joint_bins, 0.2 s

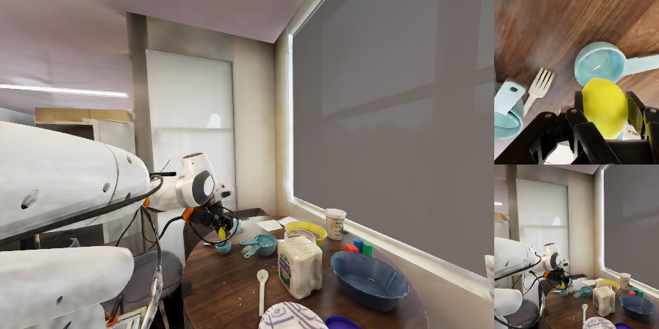R joints -109 59 127 -158 -56 127 25, 393 142 86, 33 21 -92, -55 84 -1, 47. Camera 215 -456 400, 44 90 -6, 90 -44 -2

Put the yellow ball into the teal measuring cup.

127 127 121 122 119 134 132 18
